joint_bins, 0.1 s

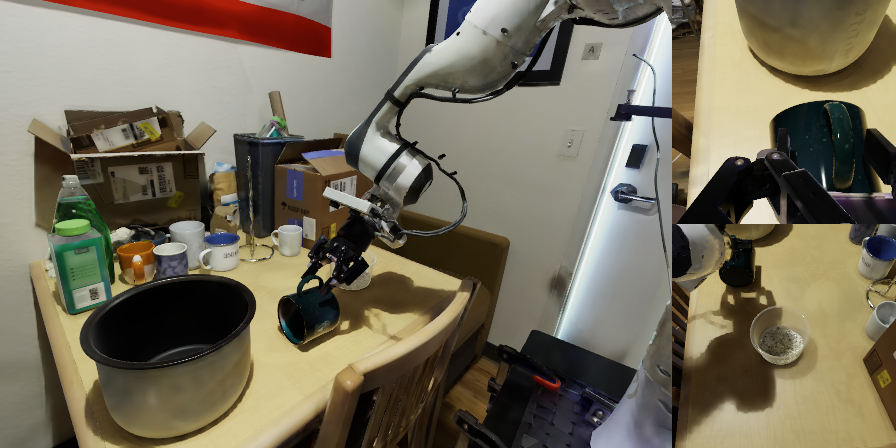R joints -20 23 11 -128 64 129 38, 540 66 121, 15 74 -65, 98 -19 1, 60. Camera 137 500 454, 60 -73 -32, -76 -65 6

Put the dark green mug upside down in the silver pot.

123 135 129 132 130 119 122 169
